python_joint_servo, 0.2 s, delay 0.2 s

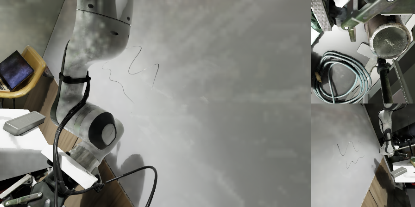R joints -10 34 -13 -129 -34 116 -21, 260 -266 51, -75 -34 -57, 43 -90 -2, 89. Camera 146 -447 510, 84 49 -25, 54 -65 53
arm.servo_j([-0.170, 0.601, -0.227, -2.249, -0.596, 2.026, -0.359])
arm.gripper.move(0.089)

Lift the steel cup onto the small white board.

arm.servo_j([-0.177, 0.635, -0.239, -2.249, -0.616, 2.077, -0.329])
arm.gripper.move(0.049)
